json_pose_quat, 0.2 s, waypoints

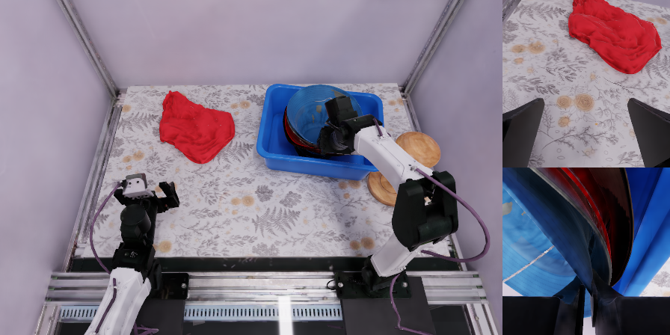R 391 -186 154, 47 -6 -88, -88 11 -47, 4. L 259 308 128, 99 7 -14, 9 -98 15, 92. Camera -186 16 976, 51 1 -86, 0 -100 -2
{"right": {"position": [0.391, -0.186, 0.154], "rotation": [0.161, -0.643, 0.727, -0.180], "gripper": 0.004}, "left": {"position": [0.259, 0.308, 0.128], "rotation": [0.025, 0.752, 0.083, 0.654], "gripper": 0.092}}

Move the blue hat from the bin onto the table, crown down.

{"right": {"position": [0.391, -0.187, 0.157], "rotation": [0.160, -0.640, 0.730, -0.180], "gripper": 0.000}}
